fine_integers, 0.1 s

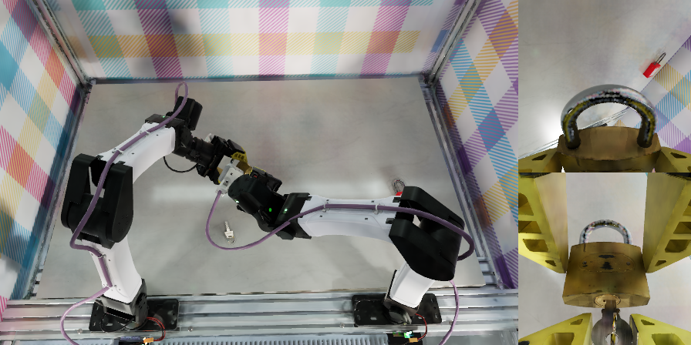R 291 29 140, 82 22 -53, 56 -51 66, 18. L 324 63 134, -7 -79 -60, 56 -53 63, 47. Camera -174 22 948, 51 -1 -86, -2 -100 0
29050,2909,14032,21123,13582,13254,1846,32444,6261,13400,21603,6269,-4106,4739

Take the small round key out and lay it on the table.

29243,3078,14100,21084,13343,13428,0,32453,6275,13434,21580,6270,-4117,205
